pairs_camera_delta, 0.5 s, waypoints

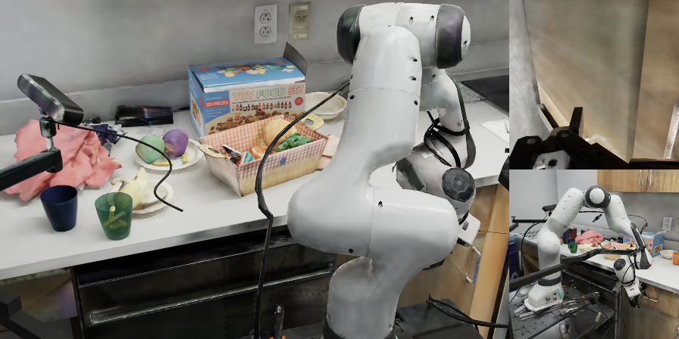R 402 186 1620, -1 47 88, -27 -85 45, 88. Camera 1016, 0 -87 -49

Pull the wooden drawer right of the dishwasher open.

position x=+9 y=+21 z=+7 rotation rx=-2.6 ry=+0.8 rz=-1.8
